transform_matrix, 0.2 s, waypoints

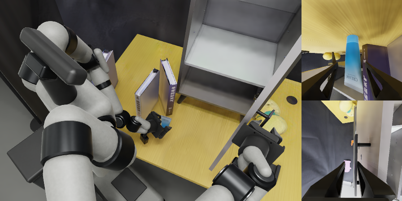R 308 -396 523, 93 6 -35, -7 100 0, 32. L 332 -55 79, 80 -16 -58, 19 98 -1, 72. Camera -106 -365 1064, 41 38 -83, 69 -73 1
right matrix: -0.349 -0.066 0.935 0.308 -0.024 0.998 0.061 -0.396 -0.937 -0.001 -0.349 0.523; gripper: 0.032
left matrix: -0.571 0.191 0.798 0.332 0.099 0.981 -0.164 -0.055 -0.815 -0.015 -0.580 0.079; gripper: 0.072

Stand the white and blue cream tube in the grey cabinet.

right matrix: -0.349 -0.066 0.935 0.308 -0.024 0.998 0.061 -0.396 -0.937 -0.001 -0.350 0.523
left matrix: -0.570 0.192 0.799 0.335 0.108 0.981 -0.159 -0.054 -0.815 -0.004 -0.580 0.079; gripper: 0.066
